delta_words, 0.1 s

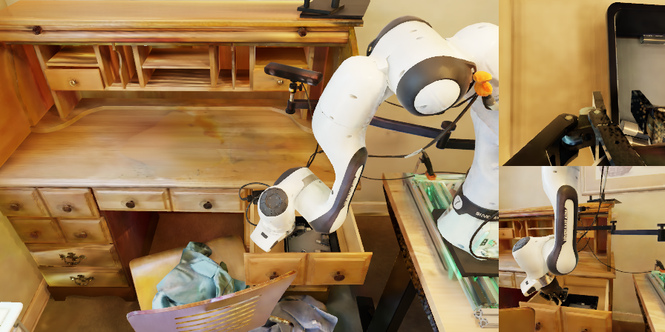R 111 888 726, 15 89 42, 99 -16 -2, 30. Camera 788, 0 63 77, 100 0 0

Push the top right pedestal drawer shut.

R right 19 up 47 near 25 tipaway 0 close 1
